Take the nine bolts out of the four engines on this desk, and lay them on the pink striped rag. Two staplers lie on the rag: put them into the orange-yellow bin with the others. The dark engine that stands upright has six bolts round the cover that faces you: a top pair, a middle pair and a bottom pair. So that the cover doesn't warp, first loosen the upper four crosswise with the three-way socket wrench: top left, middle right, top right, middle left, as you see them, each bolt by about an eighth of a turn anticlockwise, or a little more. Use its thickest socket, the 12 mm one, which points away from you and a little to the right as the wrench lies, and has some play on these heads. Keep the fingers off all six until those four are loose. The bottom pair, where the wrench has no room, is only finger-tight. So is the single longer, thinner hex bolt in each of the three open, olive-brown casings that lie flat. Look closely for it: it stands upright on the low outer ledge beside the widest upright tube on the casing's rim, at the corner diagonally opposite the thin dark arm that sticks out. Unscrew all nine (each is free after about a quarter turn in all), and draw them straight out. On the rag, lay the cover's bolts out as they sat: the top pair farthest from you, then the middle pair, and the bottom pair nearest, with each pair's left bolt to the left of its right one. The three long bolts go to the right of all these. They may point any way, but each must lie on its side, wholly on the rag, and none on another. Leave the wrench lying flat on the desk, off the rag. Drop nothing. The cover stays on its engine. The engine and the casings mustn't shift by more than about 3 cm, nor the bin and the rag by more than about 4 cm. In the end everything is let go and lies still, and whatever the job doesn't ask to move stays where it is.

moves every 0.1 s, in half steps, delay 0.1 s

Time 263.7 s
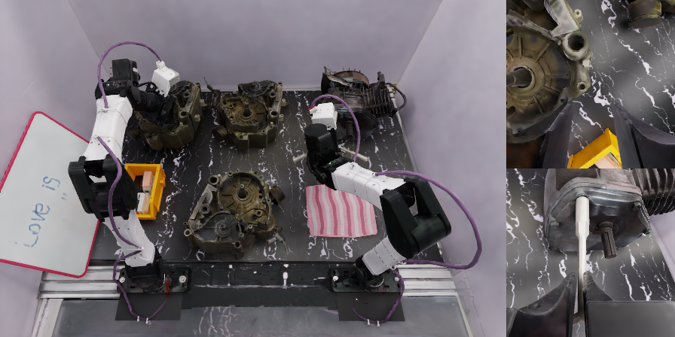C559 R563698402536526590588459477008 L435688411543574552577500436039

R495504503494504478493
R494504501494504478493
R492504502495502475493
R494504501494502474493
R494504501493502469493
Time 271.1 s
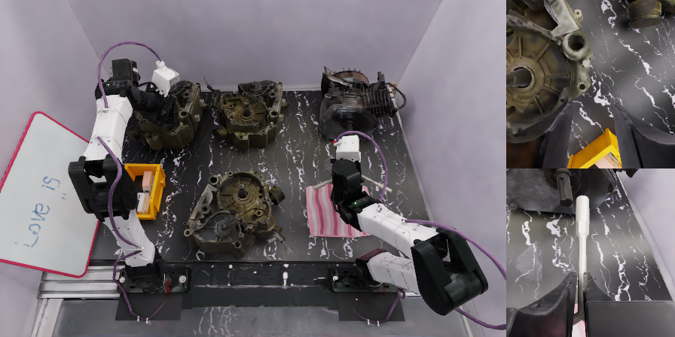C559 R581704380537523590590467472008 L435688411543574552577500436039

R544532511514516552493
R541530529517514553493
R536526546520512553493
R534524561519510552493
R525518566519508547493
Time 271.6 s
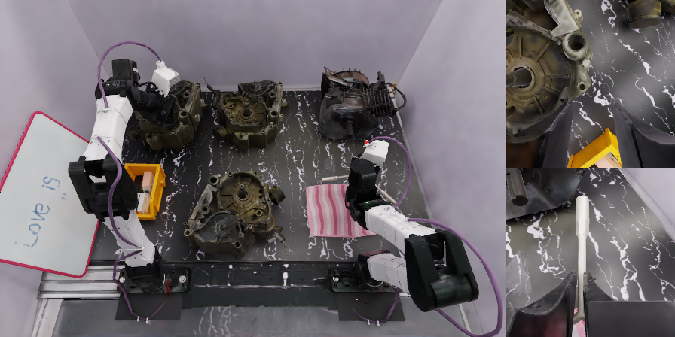C559 R594714382544532584589496455008 L435688411543574552577500436039

R516502567523504542493
R503478563524500532493
R500462567526498524493
R501460564525498518493
R504464562520498514493
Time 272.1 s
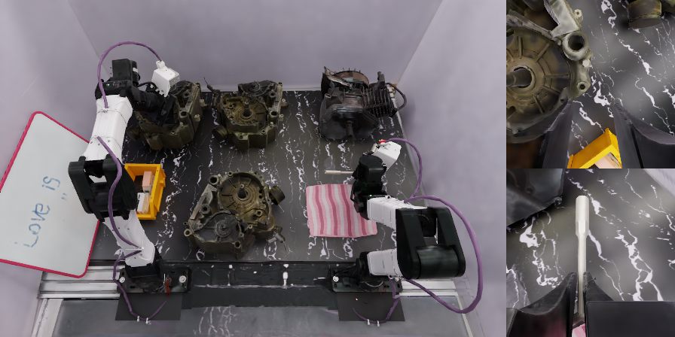C559 R596717388542535584587512451008 L435688411543574552577500436039

R507470554516500511493
R504470546515498510493
R502468547516498507493
R504470546515498505493
R504470546514498504493
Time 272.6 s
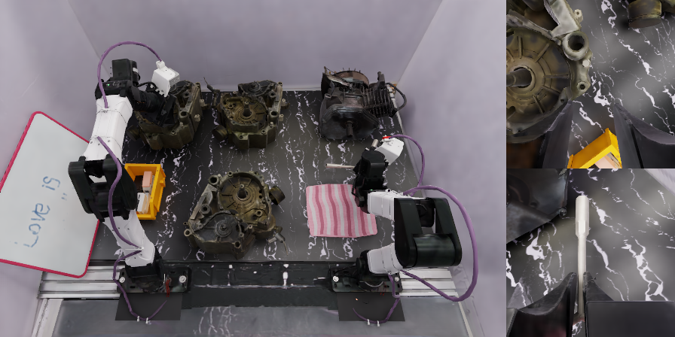C559 R597718391542535584586515451008 L435688411543574552577500436039

R503468545514496504493
R503466545514496504493
R503466540514496504493
R501468537513498502493
R500470532513498502493
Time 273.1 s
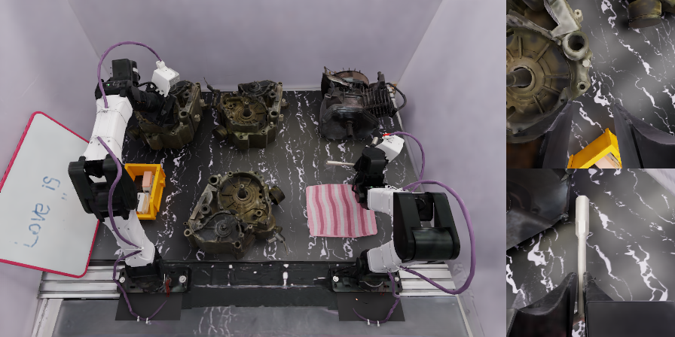C559 R598717393542535584586516451008 L435688411543574552577500436039

R502470531513498502493
R502470531513498502493
R502470531513498502493
R500472528511498503493
R500480519508498502493
R500490507
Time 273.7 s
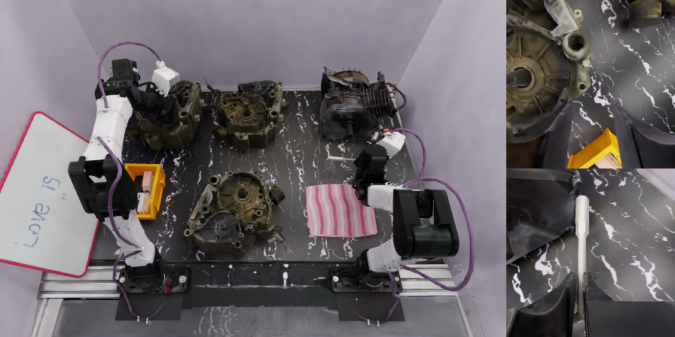C559 R598713397541531586586519452008 L435688411543574552577500436039

hold
R501504497
R501506497
R499504498
R501504497
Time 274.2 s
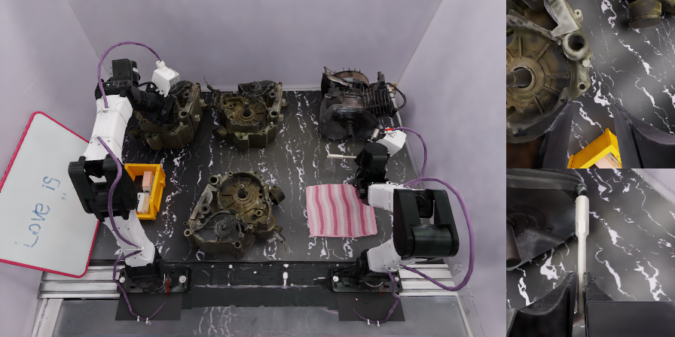C559 R598713397540530586586520453008 L435688411543574552577500436040

R501504497
R501504497
R501504497
R501504497
R499504498
hold
R500504500
R500504504
R501504506
R501502509
R502496511
R502492511
R502492511
R501494509
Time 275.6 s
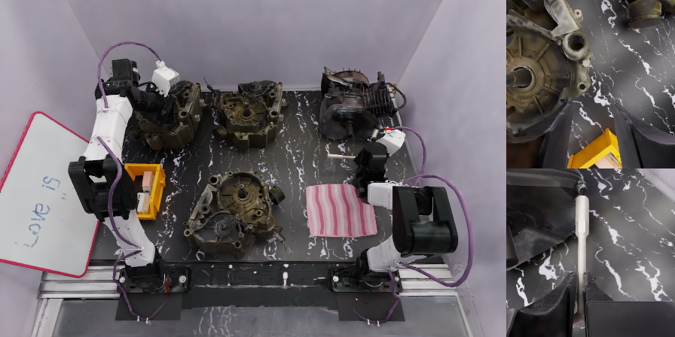C559 R598714398540531586586519453008 L435688411543574552577500436040

R501494506
R501494506
R500494504
R500494504
R502494503
hold
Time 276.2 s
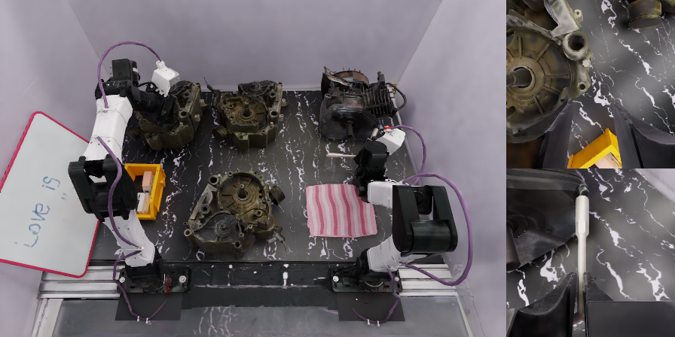C559 R598713399540531586586519453008 L435688411543574552577500436040

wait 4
R501498502
R504496502500502500493
R505496501
R507498500
R509500499
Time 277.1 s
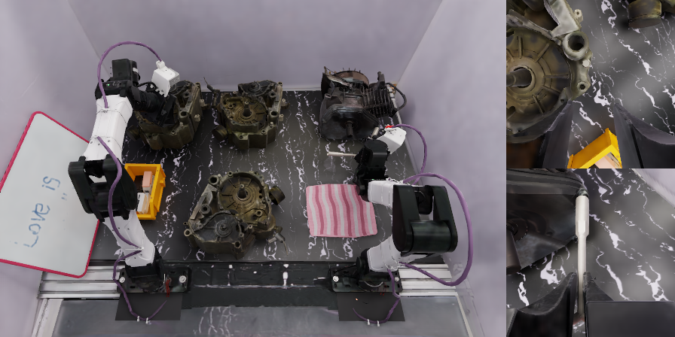C559 R599713399541531586586519452008 L435688411543574552577500436040

R509502499500502500493
R505502501
R508500502
R507500500
R505500501
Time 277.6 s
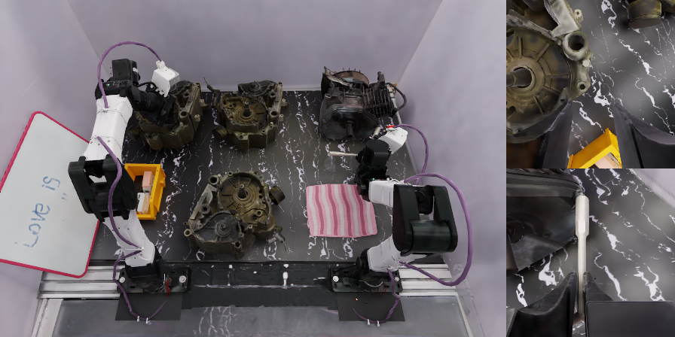C559 R599713399541531586586520452008 L435688411543574552577500436040

R505500501
R505500501
R505500501
R504500500
R506500499
R506500499
R504500500
R504500500
R504500500
R504500500
R503500498
R506500499
R506500499500500500493
R508502498500496500493
R510502497500492500493
R510502497499490498493
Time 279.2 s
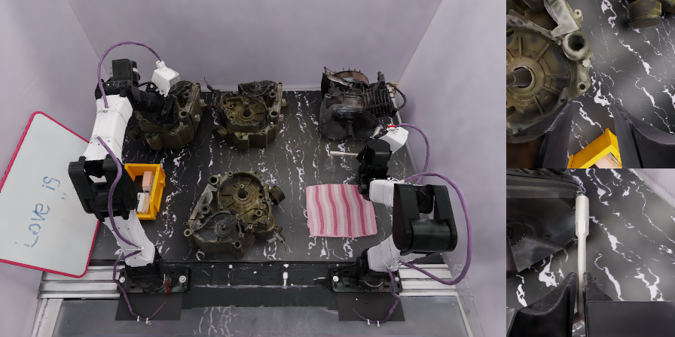C559 R600713400539531586586520453008 L435688411543574552577500436040

R510502494501488497493
R510500494502488496493
R510498494503486498493
R510496494505486497493
R509494495505486497493
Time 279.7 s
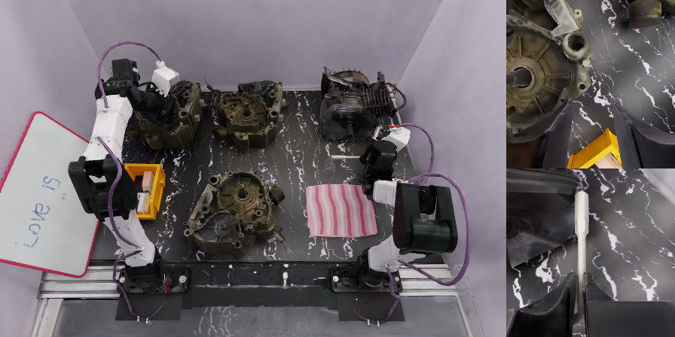C559 R601715400532533589589520460008 L435688411543574552577500436040

R509492495505488497493
R509492495505488497493
R509490495507488496493
R509490495507488496493
R509490495507488496493
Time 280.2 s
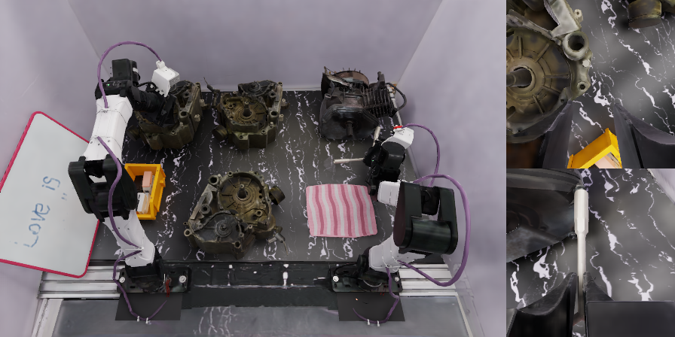C559 R603715399525534591592521467008 L435688411543574552577500436040

R509490495507488496493
R507488496507488496493
R504488495507490496493
R502490496507494496493
R501490497507496496493
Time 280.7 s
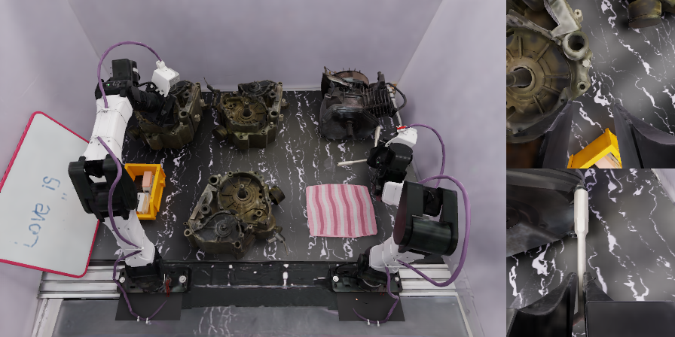C559 R604715399520534592594521472008 L435688411543574552577500436040

R501490497507498496493
R499490498507498496493
R499490498508500498493
R499490498506500499493
R500490500
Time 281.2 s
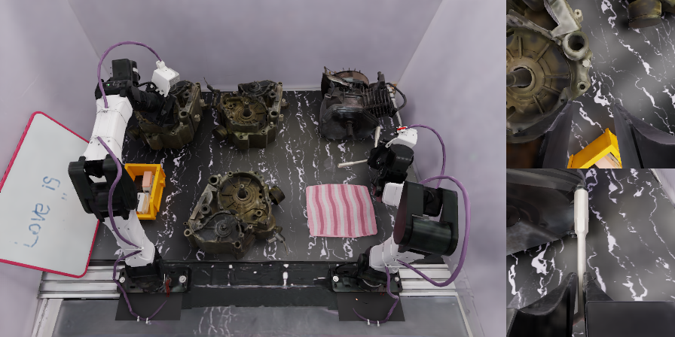C559 R604715398519533593594520474008 L435688411543574552577500436040

R500490500
R500490500
R500490500
R500490500
R501490502
R501490502
R501492502
R501492502
R501492502500498500493
R503492501498496501493
R503492501498496504493
R503494501496494505493
R504496502494494506493
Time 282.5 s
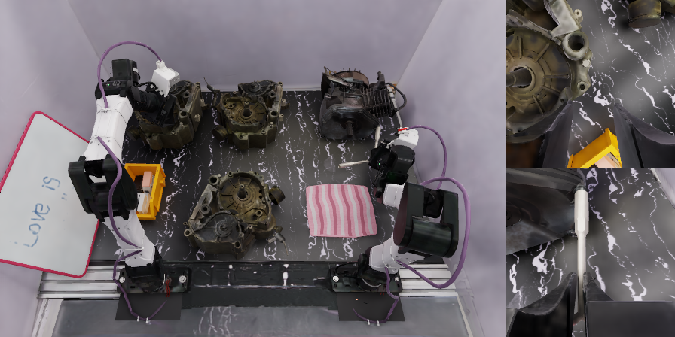C559 R604715398518533593594521475008 L435688411543574552577500436040

R503496505493494504493
R502498508491492505493
R491506508488488507493
R480522505483484510493
R475534501479482512493
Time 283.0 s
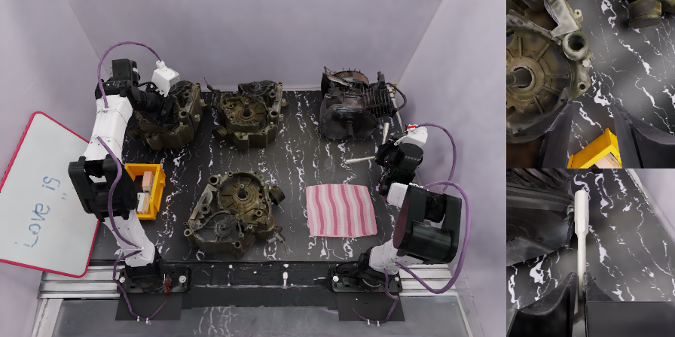C559 R609709399521529593594521472008 L435688411543574552577500436040

R471538498478480513493
R469536499478480513493
R468534500479480512493
R466532502479480512493
R466532502481480511493
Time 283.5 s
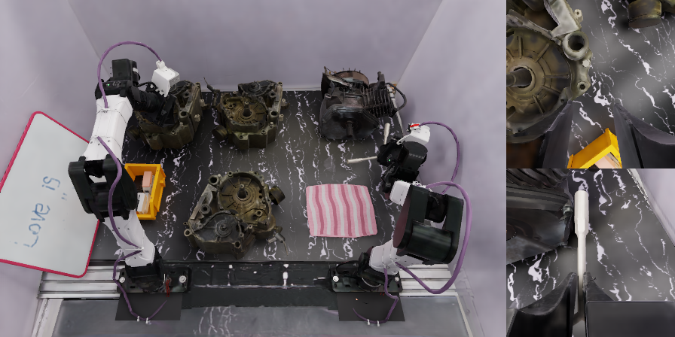C559 R610710398519532593594522473008 L435688411543574552577500436040

R468532500483482510493
R471532498485484509493
R475536494483490507493
R484536493485494506493
R491528493489498504493
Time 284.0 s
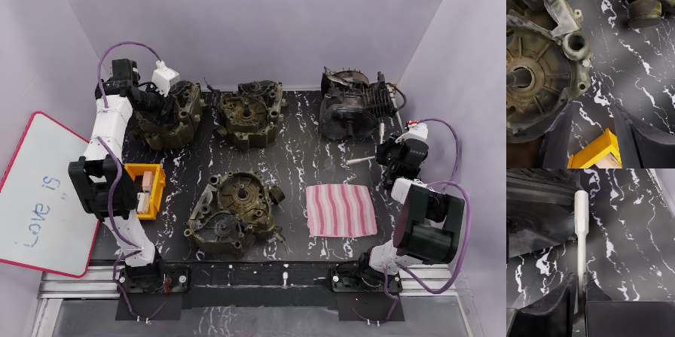C559 R607711399512536593595524478008 L435688411543574552577500436040

R492526495490498503493
R491524493490498503493
R493524492490498503493
R493522492493498504493
R493520492493498504493
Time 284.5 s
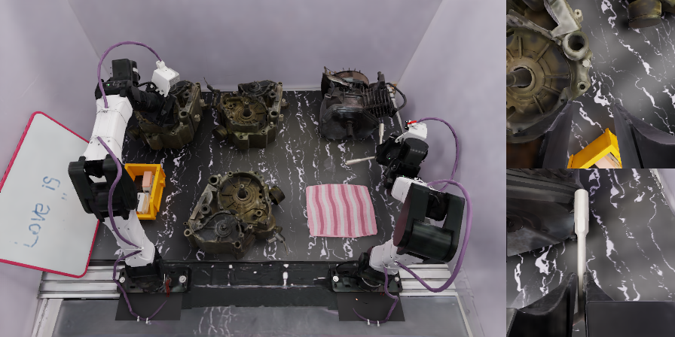C559 R607711399511537592595524479008 L435688411543574552577500436040

R493518492495498503493
R493516492495500503493
R493514492
R495514491
R495512491
R495512491
R496512493
R496512493
R496510493
R496510493
R497508495
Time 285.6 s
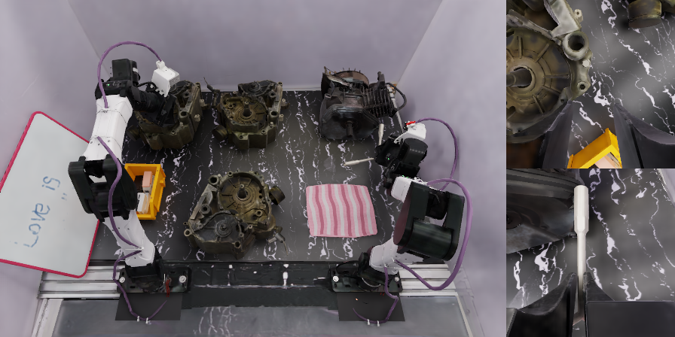C559 R607713399511538592595524479008 L435688411543574552577500436040

R499508494
R500504496
hold
R503496501
R503496501
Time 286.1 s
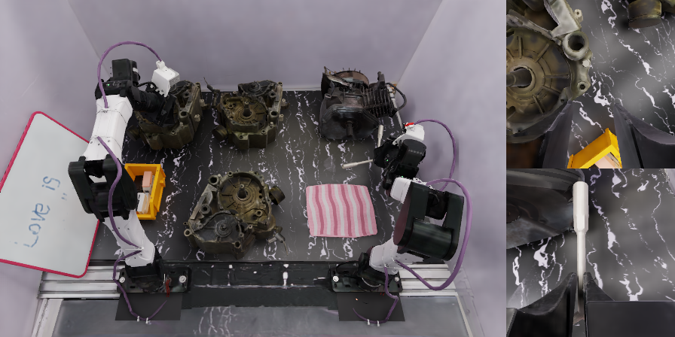C559 R606714398510541591594525478008 L435688411543574552577500436040

R503496501
R504494502
R504494502
R504494502
R504494502
R504494502
R503494494
R501494483
R519502477493508492493
R535508472487514487493
R561494494486522473493
R586478512489530462493
R596482529491532457493
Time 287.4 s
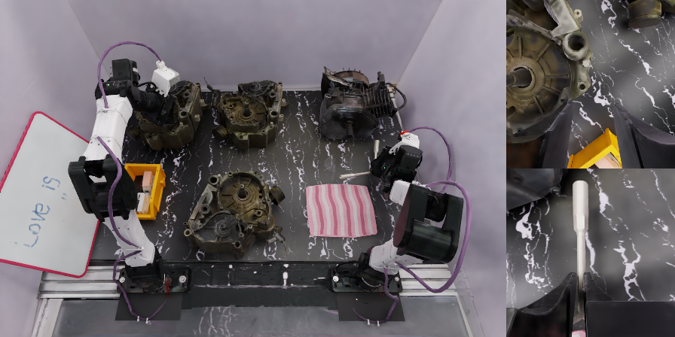C559 R606725389514556581593520470008 L435688411543574552577500436040

R600486548493532457493
R583478551502524464493
R561480552509516472493
R546472559515510475493
R541470566521508476493
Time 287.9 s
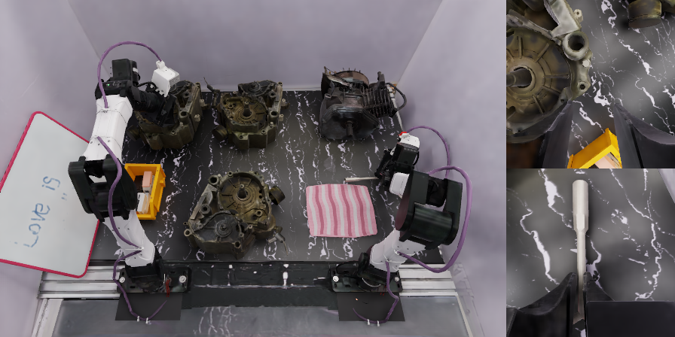C559 R614732390527564572592506460008 L435688411543574552577500436040

R540470564520508479493
R539468558521508481493
R534472550519508484493
R532478546517506485493
R530484543515506486493
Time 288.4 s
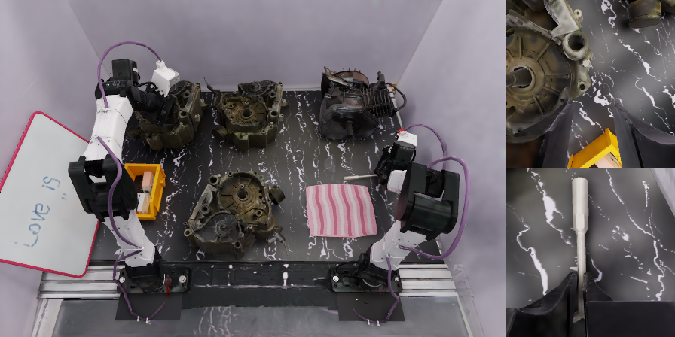C559 R616734394530560574591503460008 L435688411543574552577500436040

R529490537513506487493
R526496531512506488493
R524500525509506488493
R522500522506506490493
R521500516504506491493
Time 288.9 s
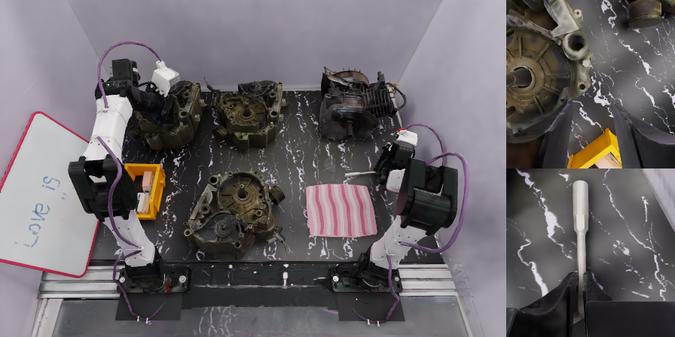C559 R617734397532556577591503460008 L435688411543574552577500436040

R519500512502506492493
R519500512502506492493
R519500512502506492493
R519500512502506492493
R519500512502506492493
R519500512502506492493
R519500512502506492493
R519500512502506492493
R519500512502506492493
R519500512502506492493
R519500512502506492493
R514500508501504495493
R510502506
R505502501501502497493
R502502499499500498493
R502502499499500498517
R503502498499502498517
R503502498499502498516
R509502495
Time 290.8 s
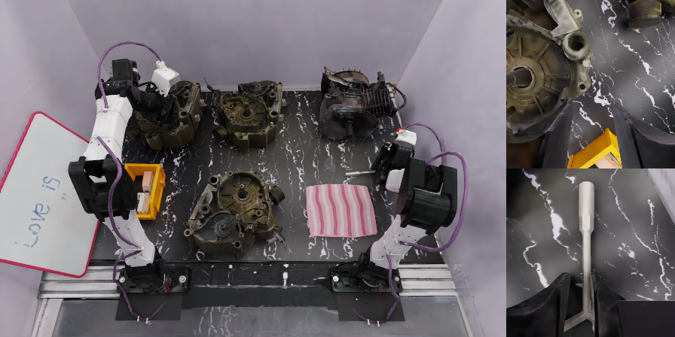C559 R616733398530556577592505461024 L435688411543574552577500436040

R510502494498504497500
R511502496498504497500
R510502494
R510504494
R510504494
R509502495
R507502496
R505502497
R505502497
R503502498
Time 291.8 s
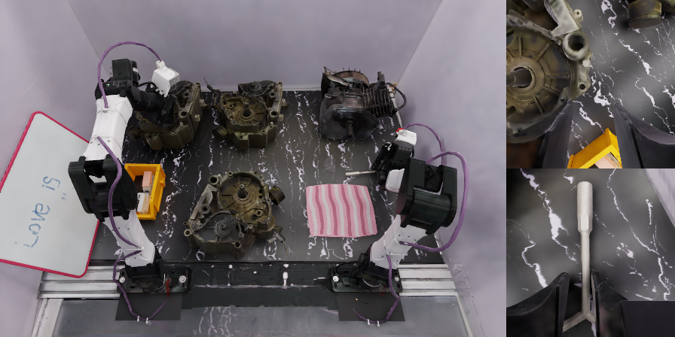C559 R617733398531556577592504460024 L435688411543574552577500436040

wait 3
R502496499503500498500
R503488498507500496500
R502486496512500493500
R502484496515500491500
R502484499520500491500
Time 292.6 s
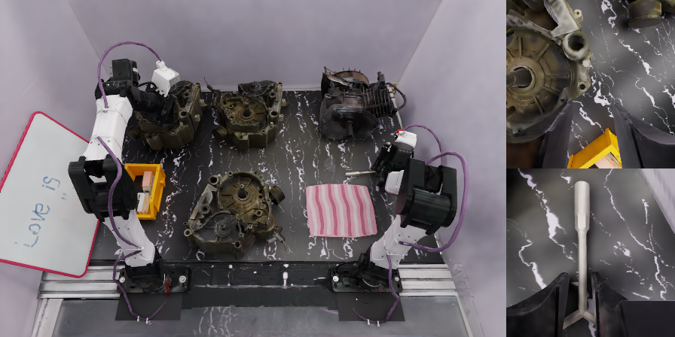C559 R617733397533553578592502460024 L435688411543574552577500436040

R499482503520500491500
R499482505522500490500
R499484510523498491500
R498482513526498489500
R496484516530496487500
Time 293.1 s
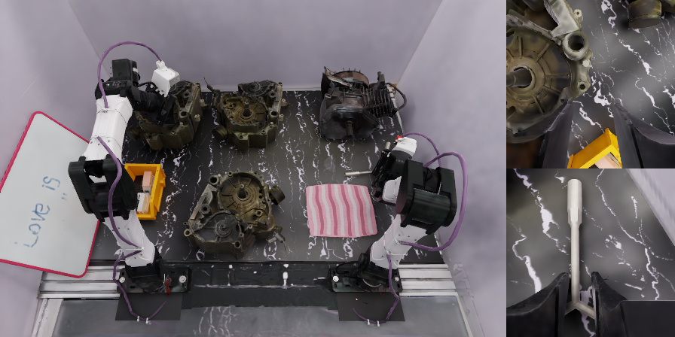C559 R618733394537544582591500459024 L435688411543574552577500436040

R495486515528496488500
R495490515524496490500
R492496514518496494500
R492500514511496496500
R491504512506496499500
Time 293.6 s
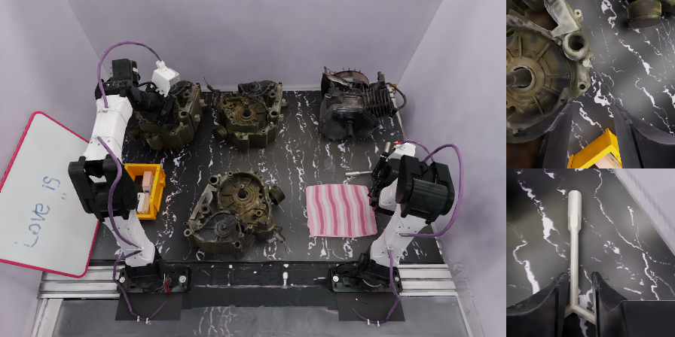C559 R618733395539532586591500458024 L435688411543574552577500436040

R492506510
R492506510
R491506508
R491506508
R491506508
